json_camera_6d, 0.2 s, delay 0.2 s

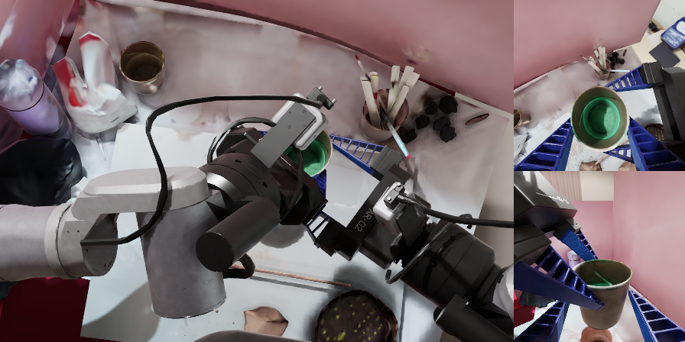R 58 -9 996, -80 -58 14, 60 -78 19, 76. L 51 -17 980, 45 -30 84, 74 66 -16, 61. Camera 1230, 0 -24 -97
{"right": {"position": [0.058, -0.009, 0.996], "rotation": [0.003, -0.241, -0.971, 0.599, -0.776, 0.195], "gripper": 0.076}, "left": {"position": [0.051, -0.017, 0.980], "rotation": [0.503, -0.692, -0.518, 0.737, 0.656, -0.161], "gripper": 0.061}}

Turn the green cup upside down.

{"right": {"position": [0.053, -0.013, 0.998], "rotation": [0.001, -0.243, -0.970, 0.600, -0.776, 0.195], "gripper": 0.076}, "left": {"position": [0.051, -0.017, 0.980], "rotation": [0.504, -0.691, -0.518, 0.736, 0.657, -0.160], "gripper": 0.059}}
